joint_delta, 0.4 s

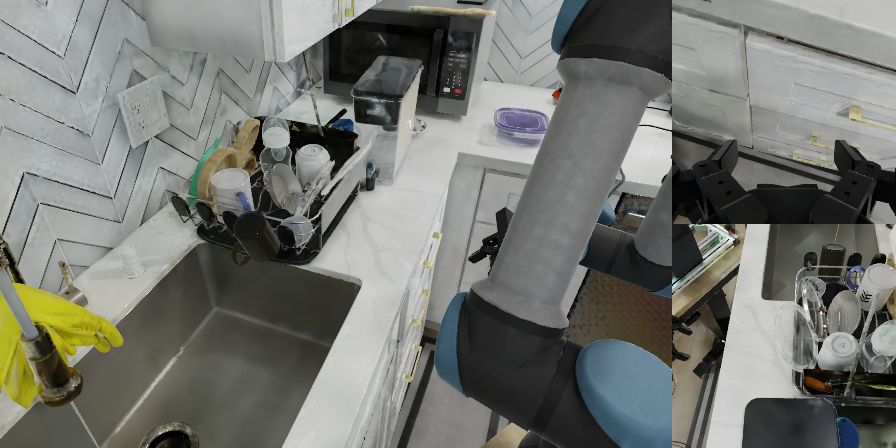R joints -246 -61 134 -152 -54 -124, 408 -229 -43, 48 39 -79, 77 -62 15, 85. Camera -83 405 652, 70 -40 -60, -50 -87 0

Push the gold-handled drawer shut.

done
